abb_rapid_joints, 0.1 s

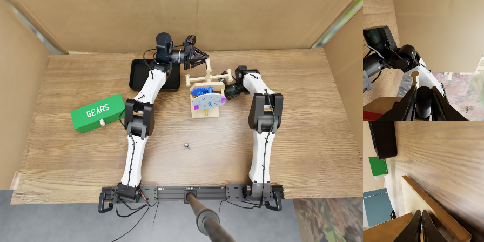R joints -1 149 115 -63 -60 -7, 470 -110 23, -4 87 -49, 3 -49 -87, 0. L joints -15 150 130 18 80 -90, 538 -67 240, -10 -100 0, 0 0 100, 17. Camera 33 34 893, 33 1 -94, -1 -100 -1
T_ROB_R: MoveAbsJ [-1.0,148.8,115.0,-63.2,-60.4,-7.3], vmax, fine, tool0;
T_ROB_R: g_MoveTo 0.0;
T_ROB_L: MoveAbsJ [-15.3,149.8,130.5,18.1,79.9,-89.7], vmax, fine, tool0;
T_ROB_L: g_MoveTo 17.4;

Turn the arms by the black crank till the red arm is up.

T_ROB_R: MoveAbsJ [-0.5,150.4,114.0,-63.5,-55.9,-7.9], vmax, fine, tool0;
T_ROB_R: g_MoveTo 0.4;
T_ROB_L: MoveAbsJ [-15.0,149.8,128.0,19.8,80.4,-89.5], vmax, fine, tool0;
T_ROB_L: g_MoveTo 12.2;
